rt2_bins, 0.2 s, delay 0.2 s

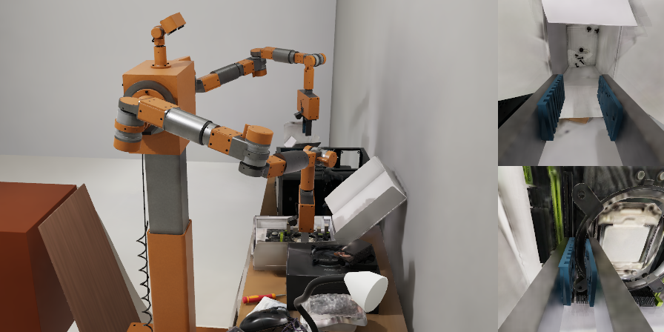R 488 -240 56, -1 0 -100, -3 100 0, 9. L 486 426 216, 0 1 -100, -31 95 1, 30. Camera 473 -1775 862, -10 93 -34, 99 10 0

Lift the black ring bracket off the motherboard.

0 129 128 133 128 128 128 255 128 128 128 128 128 128 168
